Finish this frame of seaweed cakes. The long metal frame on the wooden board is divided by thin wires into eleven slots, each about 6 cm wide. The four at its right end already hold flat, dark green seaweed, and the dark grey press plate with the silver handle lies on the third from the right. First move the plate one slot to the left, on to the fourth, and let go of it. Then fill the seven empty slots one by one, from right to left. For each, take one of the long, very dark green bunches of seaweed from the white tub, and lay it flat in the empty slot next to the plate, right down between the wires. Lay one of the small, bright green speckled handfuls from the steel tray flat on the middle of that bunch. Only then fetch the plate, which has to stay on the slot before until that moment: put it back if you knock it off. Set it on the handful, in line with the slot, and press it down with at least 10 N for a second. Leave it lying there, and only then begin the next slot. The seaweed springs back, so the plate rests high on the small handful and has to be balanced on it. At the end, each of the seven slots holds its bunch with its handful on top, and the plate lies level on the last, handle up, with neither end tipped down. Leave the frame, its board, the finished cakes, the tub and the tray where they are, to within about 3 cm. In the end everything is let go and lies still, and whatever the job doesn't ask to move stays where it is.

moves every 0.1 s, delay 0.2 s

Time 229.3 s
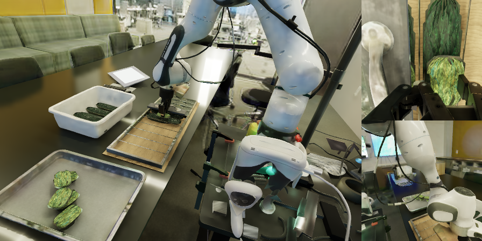C530 R494639495498600500472500404039e545485441

R501497498
R501498498
R501498498
R501498498
R501498499
R501498499
R501498499
R502498498
R502498498
R502499498
R502499498
R502500499
hold
R501500500501500500514
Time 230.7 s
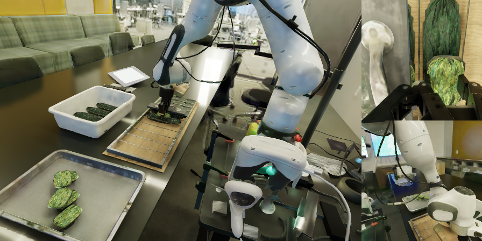C530 R495638495498600500472500404039e545484441

R500499500501500500509
R500499500501500500509
hold
R499495500
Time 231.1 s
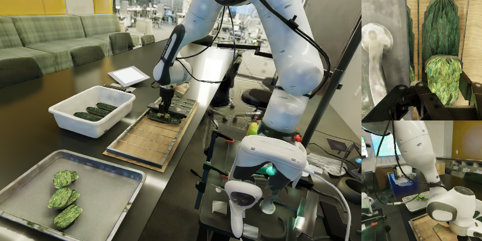C530 R495638495498600500472500404046e545484441

R499491500
R500482500
R501476499
R502471499
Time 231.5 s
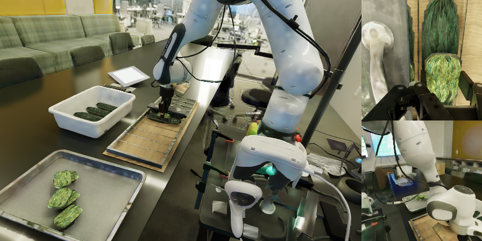C530 R494637495497600501472500404048e546483440

R504468498
R506471504
R508474509499500497500
R510483518499499496500
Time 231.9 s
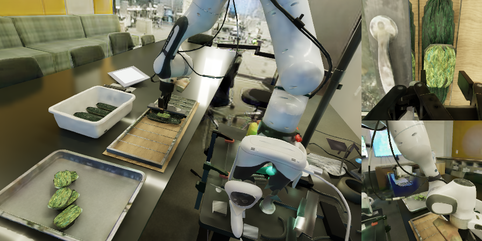C530 R493629495495600501472500404048e549479438

R511491524499499496500
R509497529499498496500
R508501533499497496500
R506504535499497496500
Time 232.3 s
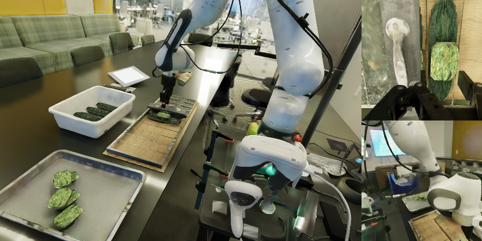C530 R495623499496600501472500404048e552476437

R505507536500497496500
R503509528500497496500
R502516523500497496500
R501521519500497496500
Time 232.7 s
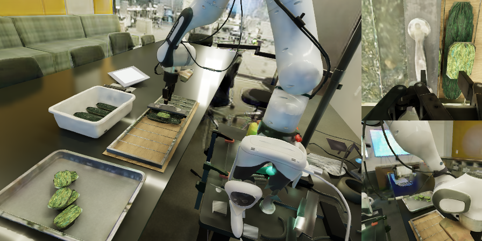C530 R497621507496600500472499404048e553477440

R501523517500497496500
R500523515500498497500
R499521513500498497500
R497520511
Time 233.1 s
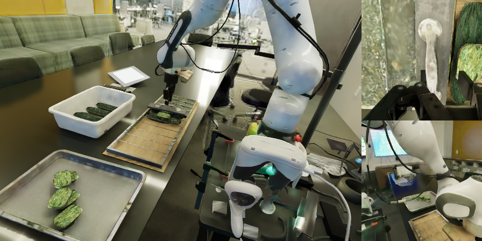C530 R498624509498600500473500404048e552479442

R496519510
R496519510
R496518510
R496515510
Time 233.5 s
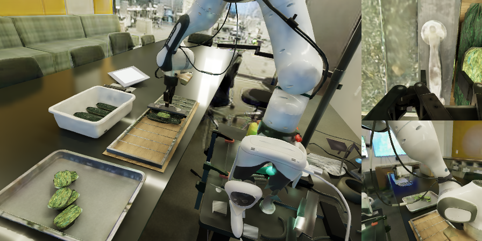C530 R499628510499600500474499403048e550481444

R496512510
R496510509
R496509509
R497508508
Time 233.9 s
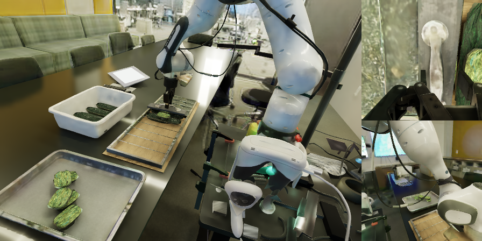C530 R499630510500600499474499403048e549483444

R498507506
R499504504
hold
hold
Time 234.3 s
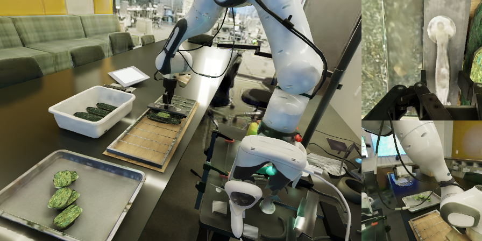C530 R498632512500600500475500403048e548485446

R501498499
R501498498
R501498498
R501498498
R501498498
R501498498
R501498498
R501498498
R501498498
R501498498
R501498498
R501498498
R502498498
R502499498
R501499499
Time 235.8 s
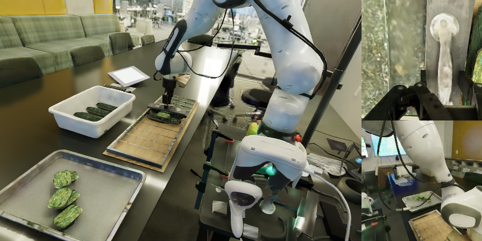C530 R498632513500600500475500403048e548486446

hold
hold
hold
hold
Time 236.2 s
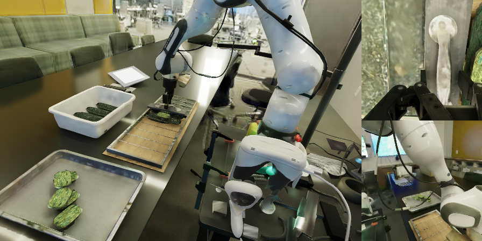C530 R498632513500600500475500403048e548485446

R500501500500500500460
R500500500500500500460
R500500500500500500460
R500500500500500500466
R500499500500500500475
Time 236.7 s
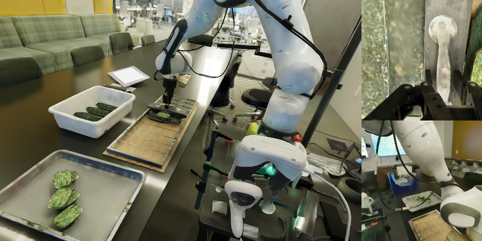C530 R498632513500600500475500403031e548485446

R500499500500500500481
R500494500500500500481
R500488500500500500481
R499483495
R498479490
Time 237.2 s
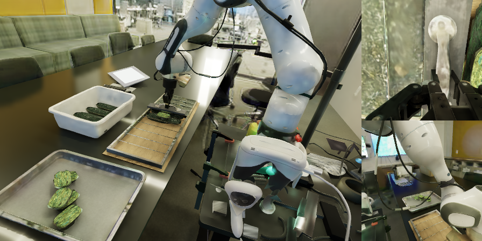C530 R498632513500600500475500403019e548485446

R497482481499501500490
R497487475
R497492472
R496495471
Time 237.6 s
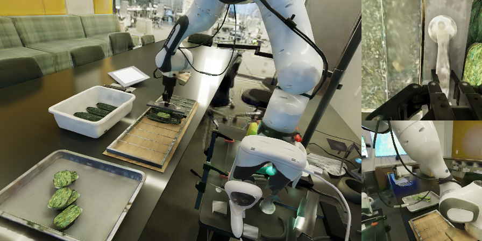C530 R497628510499600500475500403019e549482444

R497495480
R497496484501501500490
R497496487
R497496488
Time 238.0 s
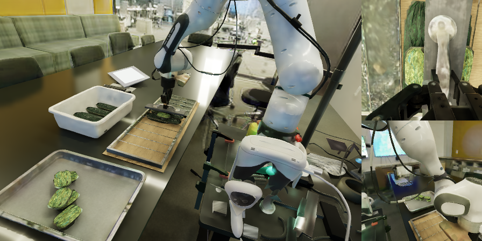C530 R496628502501600499474499403019e549480440

R497496492
R497499495
R498501498
R498504500
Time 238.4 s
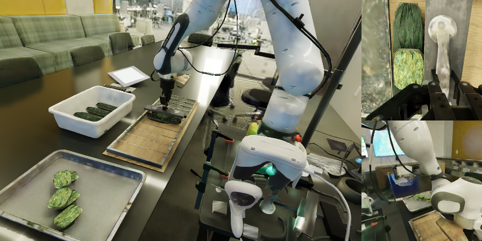C530 R495628498501600499474499404019e549479439

R498506500
R496507500
R496507501
R495506503
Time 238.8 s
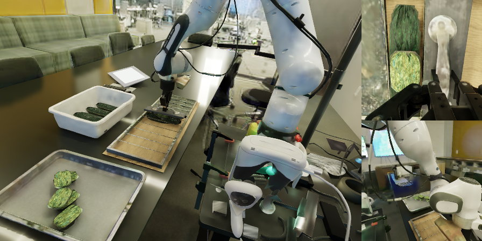C530 R496629496501600499474499403019e549479438

R495505504
R495504505
R495504505
R495504505
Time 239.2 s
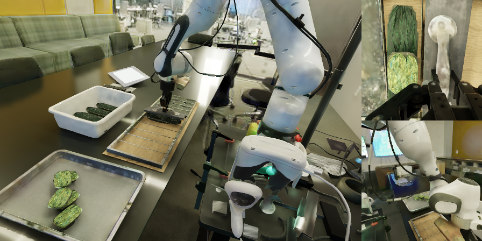C530 R496629496501600499474499403019e549479438

R496504504
R496503503
R496502503
R497500502
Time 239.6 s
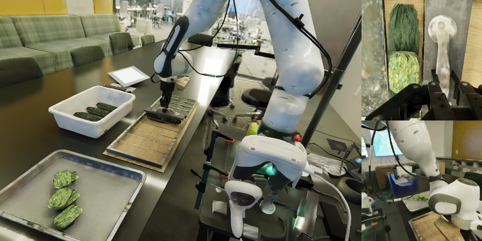C530 R496630496500600500474500403019e548479439

R498500502
hold
hold
hold
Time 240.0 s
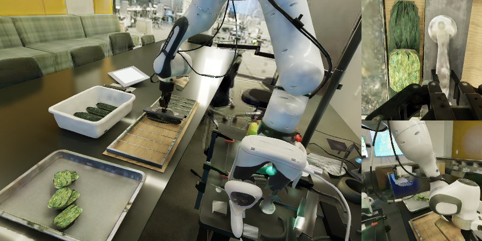C530 R495630497500600500474500403019e548480439

hold
hold
R501508500
R501516500
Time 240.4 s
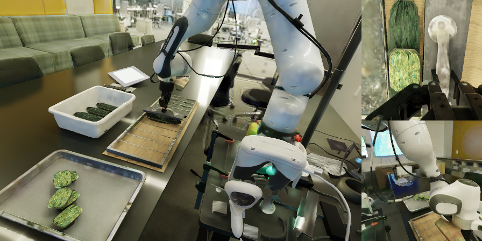C530 R495630497500600500473500404019e548480439

R500521500
R499518500
R499520500
R499523500
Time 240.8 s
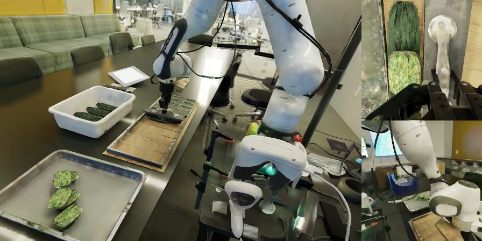C530 R495632497500600500473500404019e547481439

R499526500
R499528499
R500531499
R500534499
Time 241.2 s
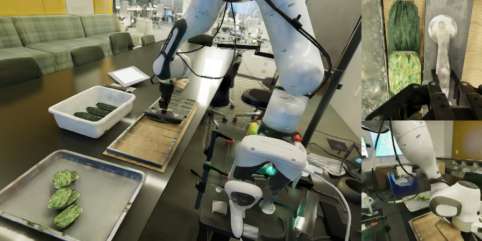C530 R495633497500600500472500404019e547482439

R500537499
R500536499
R500536499
R500536499
R500536499
R500536499
R500536499
R500536499
R500536499
R500536499
R500536499
R500536498
R500536498
R500536498
R500536498
R500536498
R500536498
R500536498
R500536498
R500515498500499500539
R500493498500499500539
R500493498500499500539
R500492498500499500529
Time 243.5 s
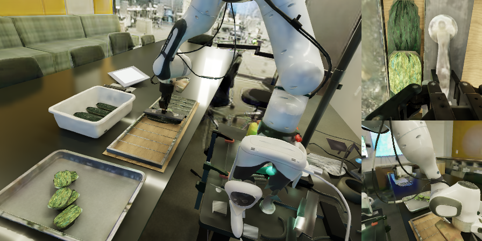C530 R495633497500600500472500404020e547482439

R502486498499499500521
R503480497499499500512
R503468496499499501500
R503458494
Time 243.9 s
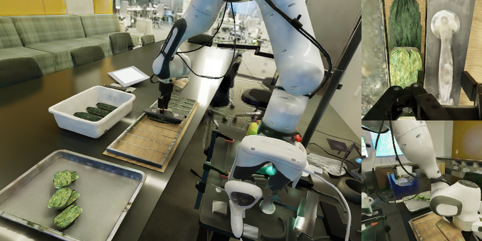C530 R493631498499600501472501404057e547481439

R497453489500499501500
R492452485500498502500
R483463481
R477474478500499501500
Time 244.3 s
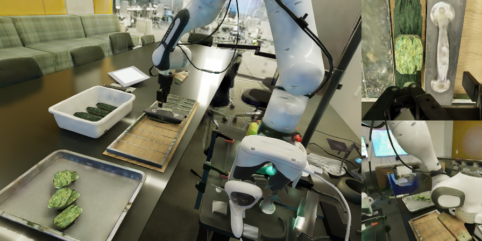C530 R490621499496600501472500404059e551476436

R472487479
R468495481501499500500
R465499483501499500500
R462503485501499500500
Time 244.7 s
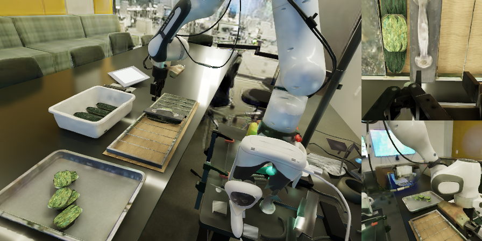C530 R481612493492600502472499404059e553473432

R461506487501500500500
R459507488
R459508489501500500500
R458508489
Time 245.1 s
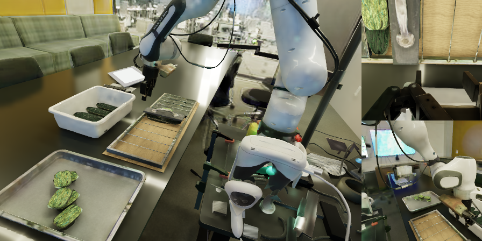C530 R469610487489599502473499404059e550474429

R458508489501499500500
R458508489
R458508489501499500500
R458508489
